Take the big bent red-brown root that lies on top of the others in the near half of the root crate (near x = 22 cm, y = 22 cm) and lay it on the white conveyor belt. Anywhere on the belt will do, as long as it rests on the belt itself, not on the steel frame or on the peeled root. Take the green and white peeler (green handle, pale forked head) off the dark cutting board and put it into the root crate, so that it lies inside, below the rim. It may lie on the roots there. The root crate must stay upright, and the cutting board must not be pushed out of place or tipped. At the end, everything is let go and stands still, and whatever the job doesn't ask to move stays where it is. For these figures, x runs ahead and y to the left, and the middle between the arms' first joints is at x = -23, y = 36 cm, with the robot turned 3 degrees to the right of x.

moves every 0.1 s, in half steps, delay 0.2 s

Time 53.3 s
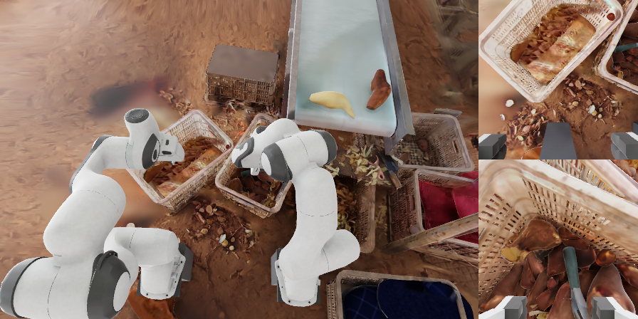C563 R516808403488599500500500600048e541667339 L422732363498600497600501497078e419641251

done
